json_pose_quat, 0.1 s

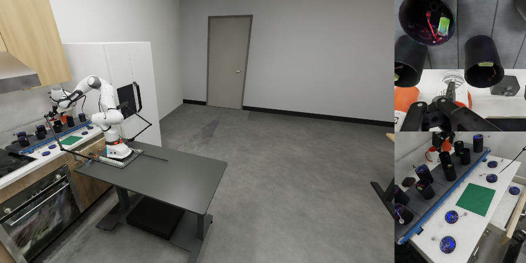R 702 -10 349, 43 0 -90, 0 100 0, 83. Camera -1264 1089 1081, 33 -83 -45, -93 -37 0
{"arm": {"position": [0.702, -0.010, 0.349], "rotation": [0.220, -0.001, 0.975, 0.000], "gripper": 0.083}}

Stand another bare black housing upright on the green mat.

{"arm": {"position": [0.703, -0.010, 0.346], "rotation": [0.219, -0.001, 0.976, 0.001]}}
